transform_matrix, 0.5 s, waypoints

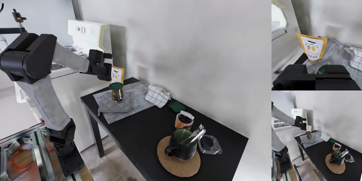R 351 239 159, 73 46 -49, 54 -84 0, 12. Camera 22 -408 539, 54 64 -55, 77 -64 1
matrix: 0.416 0.536 0.734 0.351 0.267 -0.844 0.465 0.239 0.869 0.003 -0.495 0.159; gripper: 0.012

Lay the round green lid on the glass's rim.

matrix: 0.441 0.536 0.720 0.317 0.282 -0.844 0.456 0.216 0.852 0.002 -0.523 0.237; gripper: 0.074
